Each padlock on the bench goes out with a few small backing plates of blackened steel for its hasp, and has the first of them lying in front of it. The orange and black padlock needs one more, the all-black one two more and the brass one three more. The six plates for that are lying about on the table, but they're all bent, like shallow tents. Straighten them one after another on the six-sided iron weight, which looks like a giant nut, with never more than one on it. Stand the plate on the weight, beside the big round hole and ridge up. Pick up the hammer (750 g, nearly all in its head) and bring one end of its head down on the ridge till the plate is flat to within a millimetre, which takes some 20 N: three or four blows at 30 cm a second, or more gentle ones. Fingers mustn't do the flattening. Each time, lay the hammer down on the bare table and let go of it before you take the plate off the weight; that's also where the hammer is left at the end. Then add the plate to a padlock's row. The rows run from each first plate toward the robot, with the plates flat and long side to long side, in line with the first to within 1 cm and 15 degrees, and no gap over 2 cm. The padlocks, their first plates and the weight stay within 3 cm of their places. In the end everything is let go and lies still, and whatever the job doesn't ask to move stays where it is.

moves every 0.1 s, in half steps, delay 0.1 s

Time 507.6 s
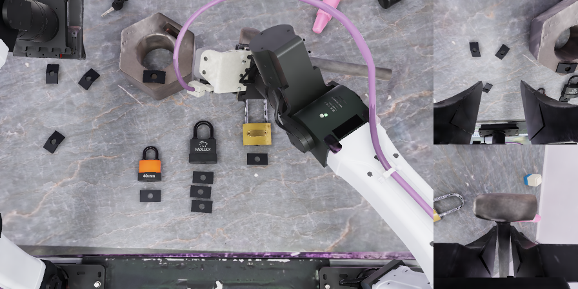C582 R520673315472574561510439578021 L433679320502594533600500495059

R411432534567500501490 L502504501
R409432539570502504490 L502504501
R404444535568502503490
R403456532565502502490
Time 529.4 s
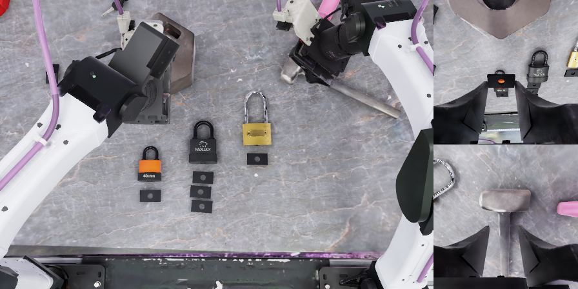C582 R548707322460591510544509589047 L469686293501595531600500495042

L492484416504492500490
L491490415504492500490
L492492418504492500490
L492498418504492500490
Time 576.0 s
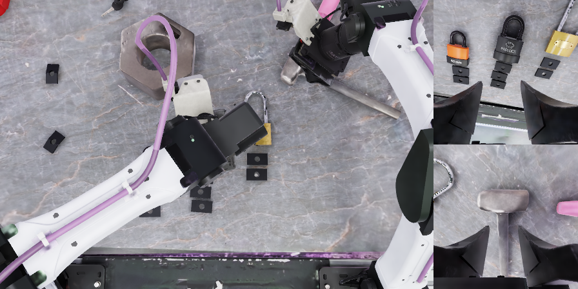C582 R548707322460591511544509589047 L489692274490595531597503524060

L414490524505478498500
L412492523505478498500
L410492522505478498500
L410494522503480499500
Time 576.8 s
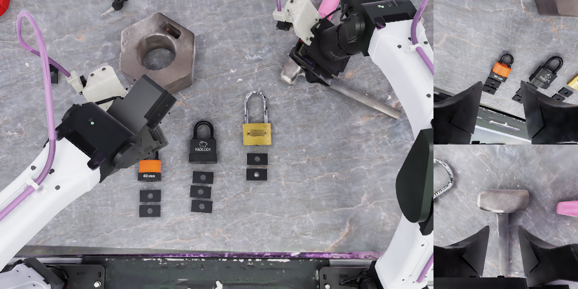C582 R548707322460591511544509589047 L461690279483594529587501549060

L411500519502488501500
L412500517500488500500
L412504517500488500500
L413506515500488500500
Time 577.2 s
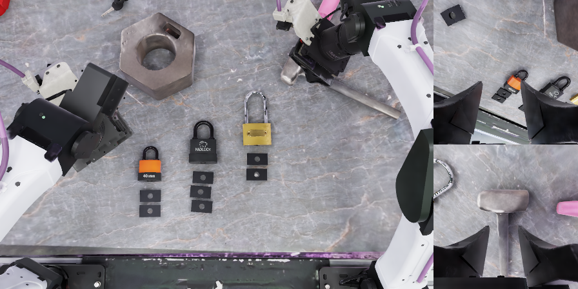C582 R548707322460591511544509589047 L446690281479594527581501559060

L416508514501488498500
L418510515499490497500
L419512517499490497500
L419516517501490498500
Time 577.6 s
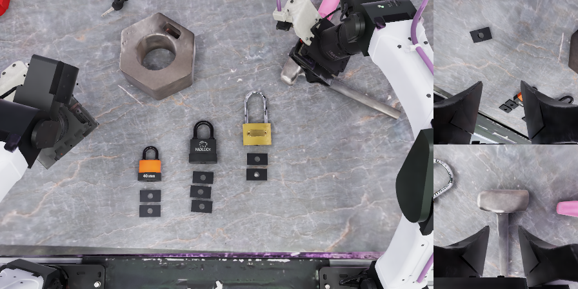C582 R548707322460591511544509589047 L431692283475594524573502569060

L423526517502490496500
L423534517502490496500
L447554516502490496500
L469566517502490496500
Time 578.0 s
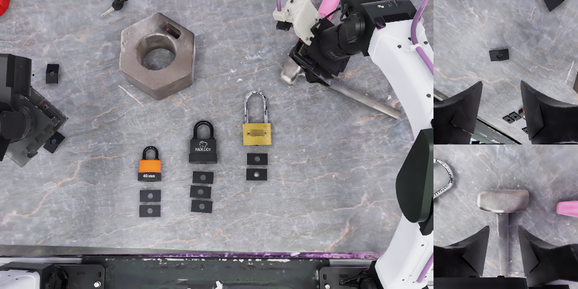C582 R548707322460591511544509589047 L418695284473594521565501576060

L492564514
L498558514500494496500
L499548517503492497500
L500548515503492497500
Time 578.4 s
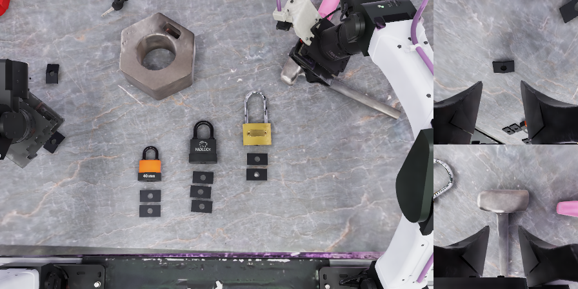C582 R548707322460591511544509589047 L415703284472594519562502578060

L500546511502490496500
L498540510503490497500
L498526510503492499500
L499524508
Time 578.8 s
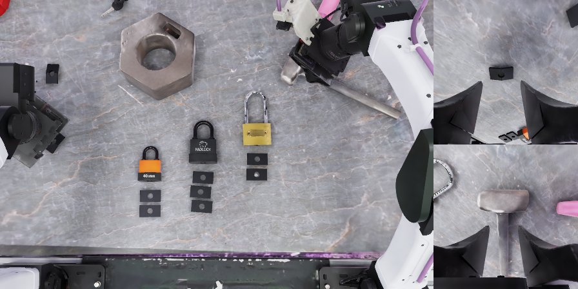C582 R548707322460591511544509589047 L415709285472594519560501580060

L499524508
L498528506
L497532501
L497528501
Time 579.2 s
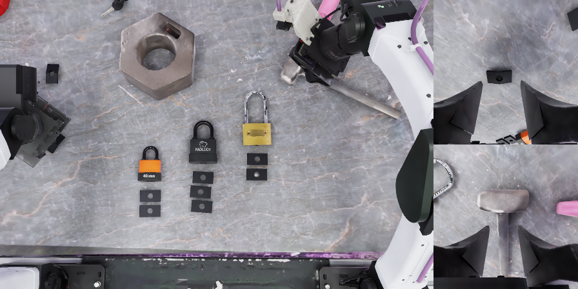C582 R548707322460591511544509589047 L415711286472594520558500581060

L497522503
L498516506
L498512504
L497512501
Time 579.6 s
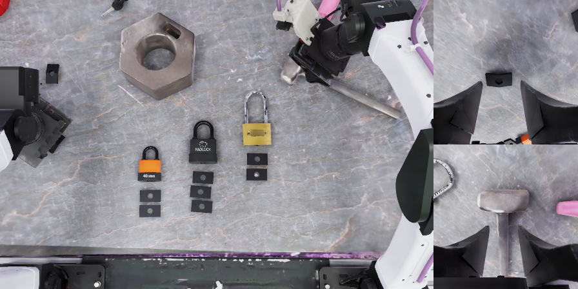C582 R548707322460591511544509589047 L416713286472594520558500581060

L497512501
L497512501
L498510499
L498506499
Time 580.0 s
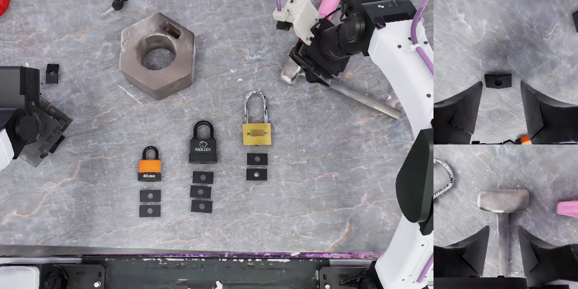C582 R548707322460591511544509589047 L416714286472594519558500581060

hold
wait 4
L495504496
L494508493
L496508494
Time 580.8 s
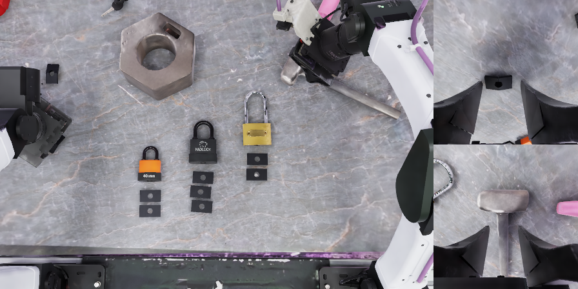C582 R548707322460591511544509589047 L415715286472594519557501582060

L499506497
L499506497500502500473
L499506497500502500473
L498506495498502499481
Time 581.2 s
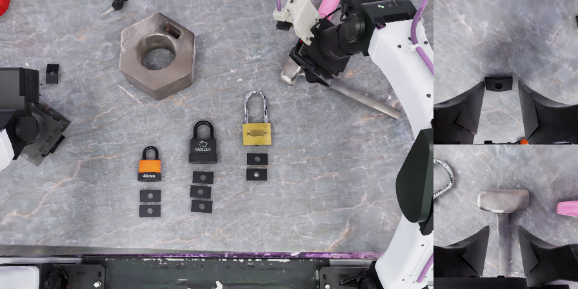C582 R548707322460591511544509589047 L415715286472594520557499582047

L498506490496502500491
L499506491496502500491
L499506491496502500491
L502484494
L508462497
L521440502497512501490
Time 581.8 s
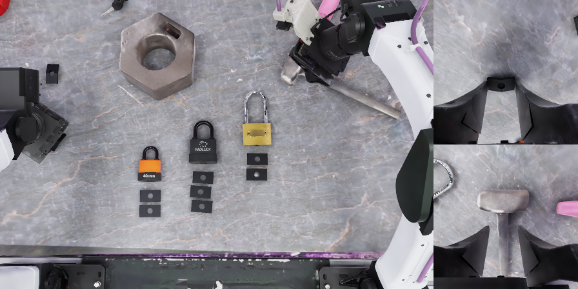C582 R548707322460591511544509589047 L415715286472594520557499582043

L534418517500522500490
L550404537506532501490
L562398548509540499490
L567406546507542499490
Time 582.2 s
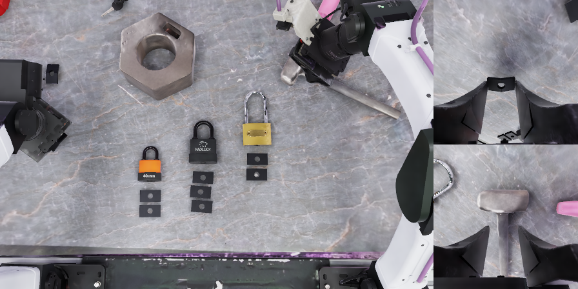C582 R548707322460591511544509589047 L418708287473595519563503578043

L570414539503542497490
L575420539503540497490
L579426538502542496490
L584434538500542496490
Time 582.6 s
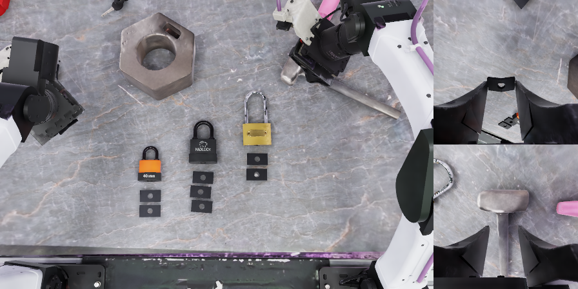C582 R548707322460591511544509589047 L427698293476594526576501565043

L585438536498542495490
L585440536500542496490
L586440537500542496490
L588444538500542496490
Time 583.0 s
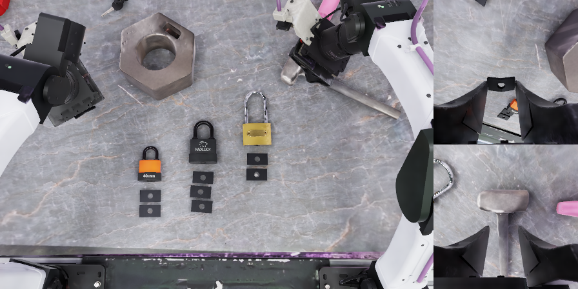C582 R548707322460591511544509589047 L437691299481594529586502550043

L590446539500542496490
L593450538500542496490
L593454536500544496490
R502506496500498500494 L593460536501544494490
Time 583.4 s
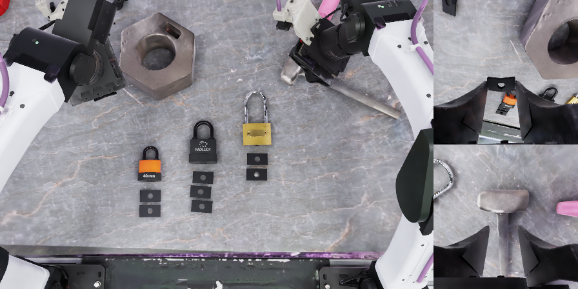C582 R548707322460591511544509589047 L449687306486594531594503534043

R502512494500498500494 L595466537501544494490
R501524492 L592482533501544494490
R500534489 L587494531501542494490
R502536486 L570496519501534494490
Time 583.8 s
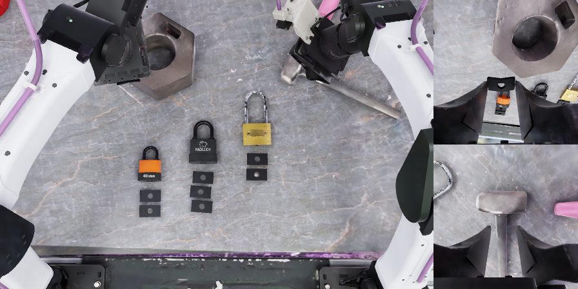C582 R548708323460591512544508589042 L460686312492595532599503516043

R502536486 L555500515503530493490
R501534487 L546500513506526492490
R499536487 L545500517508524491490
R501536483494498499500 L544506514508522491490
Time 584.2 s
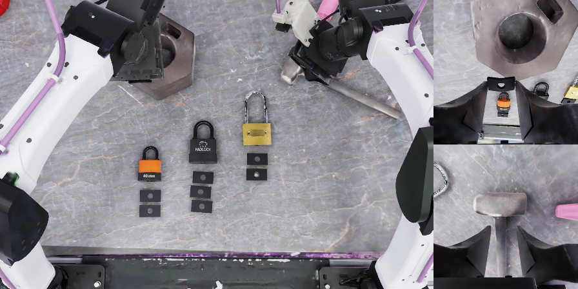C582 R548710323460591513544506589042 L464690314495595530600504505043

R501536483492498499500 L542510509506522492490
R502536481492498499500 L538506508504518491490
R502534481492498499500 L535500509506514492490
R502532481492498499500 L534500508506512492490
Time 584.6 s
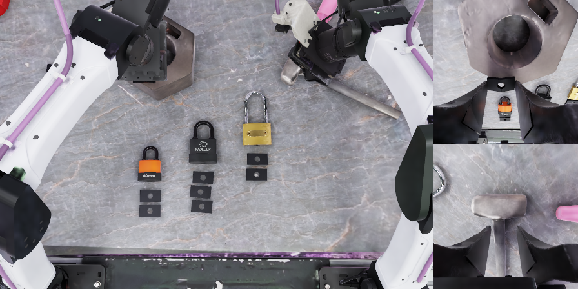C582 R548711323460590514544506589042 L465693315497595531600504500043

R502532481492498499500 L533504505506510492490
R502534481492498499500 L533504503504510491490
R502532481492498499500 L533498505504510491490
R502530481492498499500 L534492506506508492490
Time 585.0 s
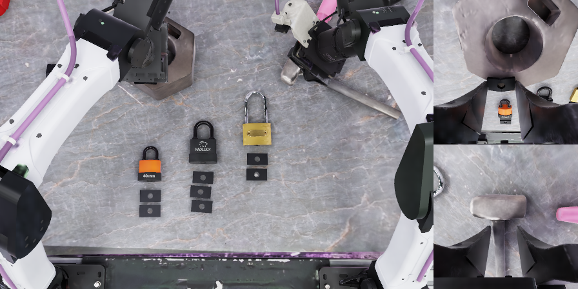C582 R548712324460590514544506589042 L465696315497595531600504499043

R502528479492498499500 L533488505506508492490
R501528478492498499500 L533488505506508492490
R501526478492498499500 L533488505506508492490
R502524481494498499500 L533488505506508492490
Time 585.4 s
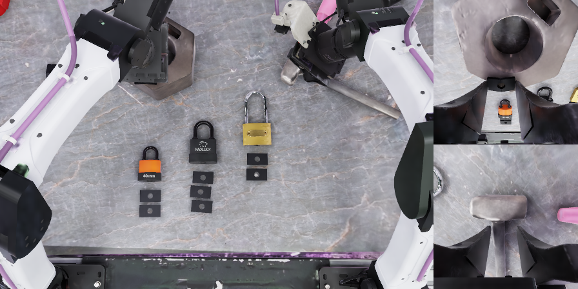C582 R548712324459590513544507589042 L465696315497595531600504498043

R501516487 L532488507506508492490
R500506496 L528490506506506492490
L514490504
L498492506
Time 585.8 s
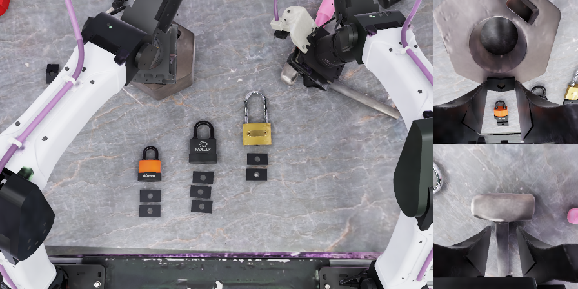C582 R548715321460591511544509589042 L470695315502594533600500494043

L492492503
L493492501
L495492502
L495494502
L495494502
L496494500
L496494500
L496494500
L496494500
L497494501
L499494502
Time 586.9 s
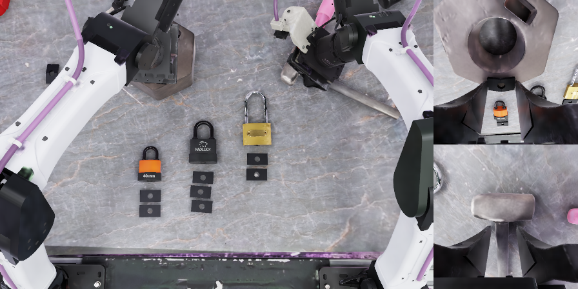C582 R548715321460591511544509589042 L470695315502594533600500494043

L499494502
L499494502
hold
hold
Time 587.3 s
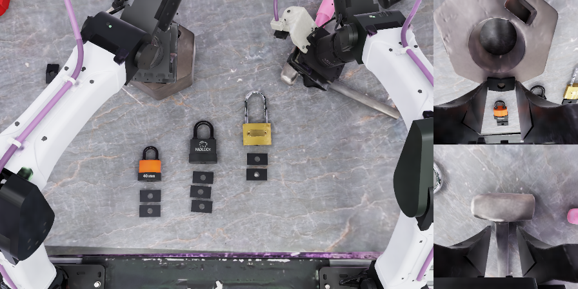C582 R548715321460591511544509589042 L470695315502594533600500494043

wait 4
R499502497500500500460 L500498500500500500518
R499502497500500500460 L500498500500500500518
R500502496498500499472 L500498500500500500516
R501502498499502497479
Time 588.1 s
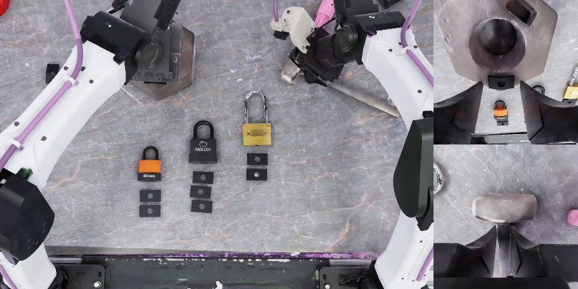C582 R548715321459591511543509590021 L470695315502594533600500494058

R501500498499502497479
R501500498499502497479
hold
R501472498 L500478500
R501442498 L500454500
R500412500511498494490 L498430499
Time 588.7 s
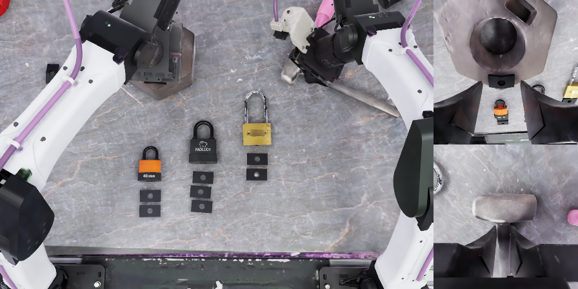C582 R548715321459591511543509590022 L470693315502594533600500494059

R499384502524496491490 L494424498
R497358507537492490490 L464446493
R494330515550490491490 L439468491494500504500
R491336531551492498490 L444494489492500503500
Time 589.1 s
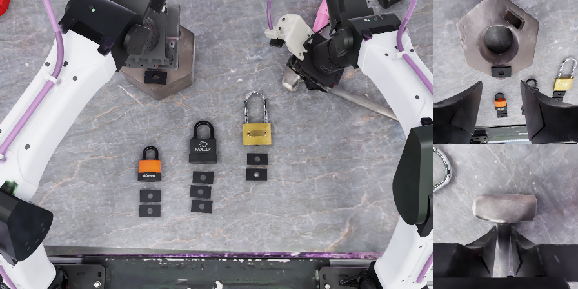C582 R548713316466594508542508591021 L469681317503593536600499495059

R492356544549494503490 L465506489492502503500
R493360547551494502490 L468516488490504502500
R493356543555492498490 L452522490490506502500
R487334540563490495490 L431520492491504501500
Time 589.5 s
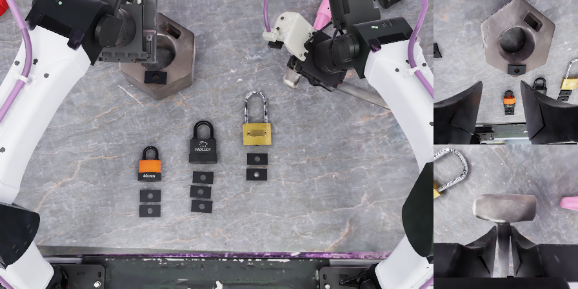C582 R547703316468593516538498592021 L461678318502593537600500496059

R484336548562492498490 L444518493491504501500
R483350554557494505490 L474512495496504498500
R487348555559494504490 L479514498496508498500
R481346550564492499490 L464516498494508498500
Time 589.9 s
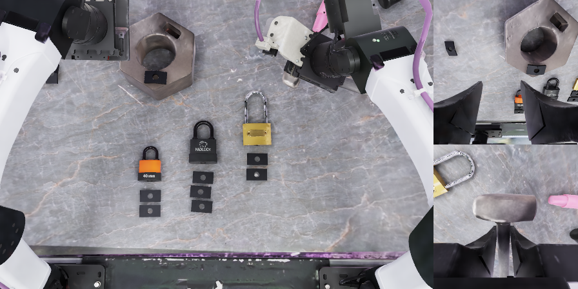C582 R545695315470592524534487593021 L451678319499594535600501498059

R483354549559494499490 L468518497494506498500
R482358551557496505490 L477516499
R472344555563494505490 L472518499497504497500
R481358555559496506490 L486518496497506497500
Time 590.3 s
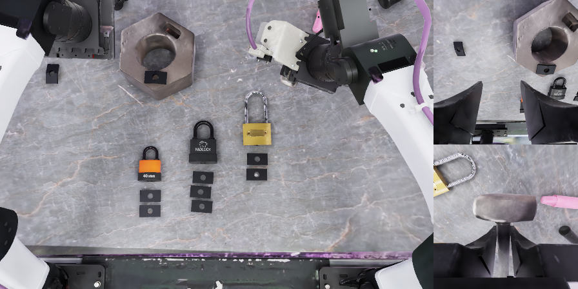C582 R543690315472591530529479593021 L445677319500594534600502497059

R487364555555498504490 L490518498497504497500
R463358551563496505490 L474516504
R468364554560498506490 L483516504497504497500
R473366554558498507490 L486516503
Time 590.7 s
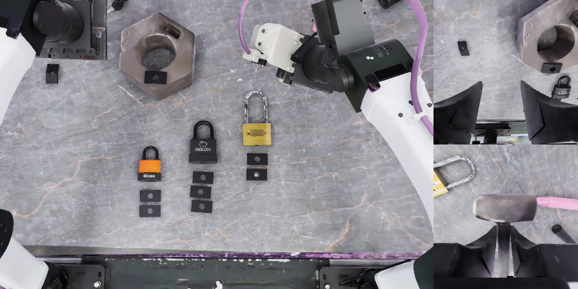C582 R541687314475591534526472593021 L441678319500594534600502496059

R482366557554500512490 L500516500
R493370562551504513490 L512516498498506495500
R472356560563502510490 L487516501498504495500
R471358557561500511490 L487516501498504495500
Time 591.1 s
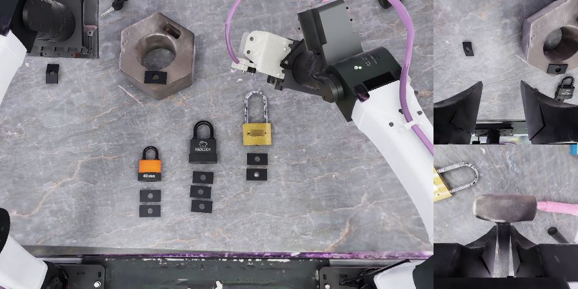C582 R538686314475590536523469592021 L439678320500594534600501496059

R474362554558500512490 L487514501
R448374545561496511490 L479512504
R431384540565494506490 L472510505
R407388534573492503490 L474510504
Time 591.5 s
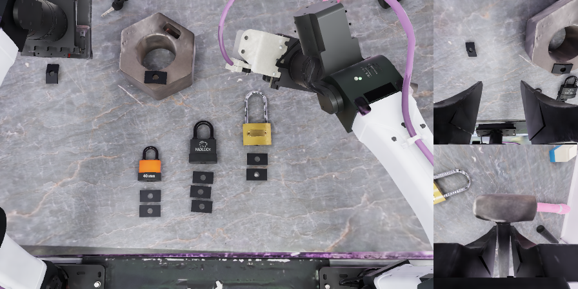C582 R535681316475585546520458589021 L435678320501594533600501495059

R394382535576490505490 L481510503
R421374547571496511490 L500510500
R459366561563504516490 L509510499
R489364567557512520490 L509510499
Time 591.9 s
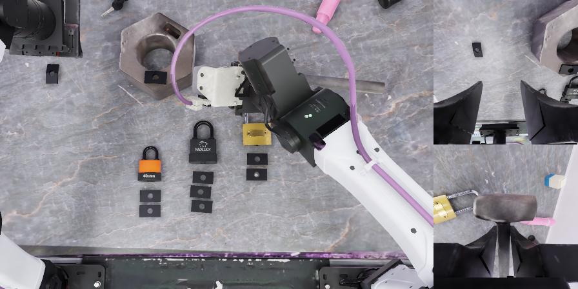C582 R520683311474581552506448585021 L431678320501594533600501495059

R506366568551516518490 L509510499
R474370556561510515490 L507510499
R440372548569502512490 L506508501
R408378541578498512490 L504504502
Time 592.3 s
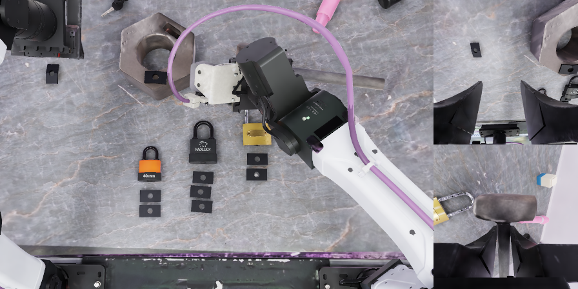C582 R521681314477577559508441580021 L432679320502594533600500495059

R385388529578492512490
R382398527576490511490
R392404534576496511490
R398414541576500511490
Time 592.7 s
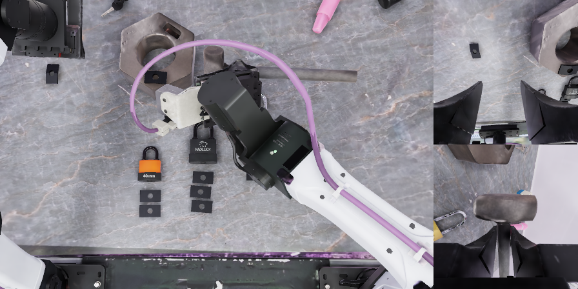C582 R505677311471564571496425566021 L432680320503594533600499494059

R404422541574502510490
R433422539562506513490
R437414534558506516490
R442404529557508520490
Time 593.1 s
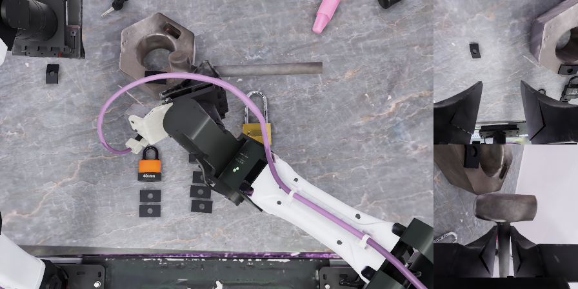C582 R493680312469552579486415551021 L432680320503594533600499494059

R440400529558508523490
R450404526551508524490
R454406521546506524490
R460402522545508528490
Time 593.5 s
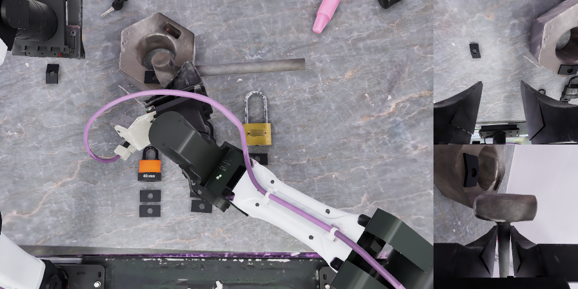C582 R486680312468543584481410539021 L432680320503594533600499494059

R466400524545510528490
R466402523542510529490
R468404519540508528490
R468402519538508529490
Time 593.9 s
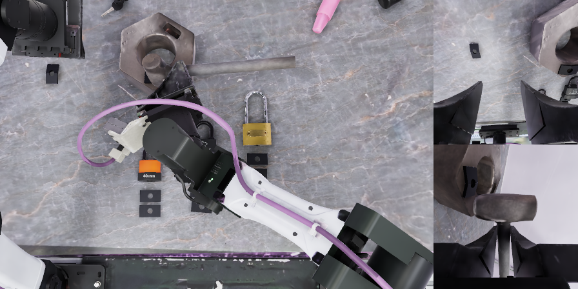C582 R482681313467538586478408532021 L432680320503594533600499494059

R467400516539508532490
R471398518536508533490
R477398518533508534490
R481396518531510535490
